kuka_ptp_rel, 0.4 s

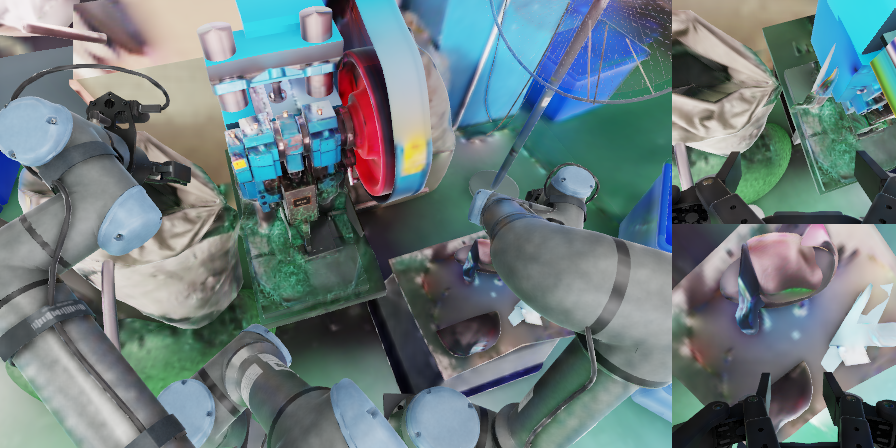R joints -110 -108 -116 -46 90 -1, 437 -526 83, -1 1 -100, -33 -94 0, 44. L joints -44 -53 -112 -85 69 41, 370 288 463, 48 -2 -88, 0 -100 3, 87. Camera -96 -47 1053, 54 1 -84, 2 -100 0

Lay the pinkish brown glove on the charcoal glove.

R: PTP_REL {A1 -4.83, A2 10.40, A3 0.31, A4 -10.75, A5 -0.01, A6 -4.82}
R: GRIP(43.6)
L: GRIP(87.6)
